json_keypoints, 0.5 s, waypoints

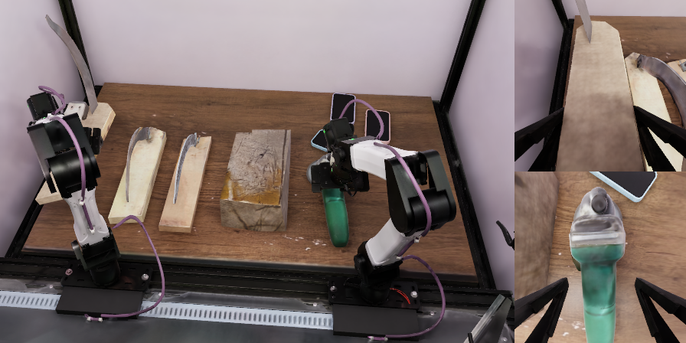R 270 -223 82, 45 4 -89, 10 -100 0, 87. L 337 440 127, 71 -5 -71, -3 -100 4, 81. Camera -668 -92 1045, 71 5 -70, 8 -100 0
{"right": {"points": [216.2, -228.3, 188.7, 265.4, -170.0, 81.6, 275.6, -276.8, 81.9]}, "left": {"points": [252.6, 446.2, 211.5, 335.7, 389.6, 128.7, 339.1, 490.6, 124.8]}}

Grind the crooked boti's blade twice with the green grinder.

{"right": {"points": [214.8, -227.3, 171.5, 265.2, -169.0, 64.9, 274.7, -276.3, 65.1]}, "left": {"points": [257.0, 438.3, 252.8, 347.4, 403.9, 175.6, 350.6, 464.4, 176.0]}}
